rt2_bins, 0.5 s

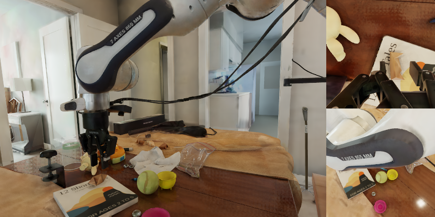R 677 256 73, 1 -1 -100, -99 -16 0, 43. Camera 200 554 297, 60 -80 -11, -80 -60 -3

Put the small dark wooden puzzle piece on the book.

0 132 71 131 128 128 128 135
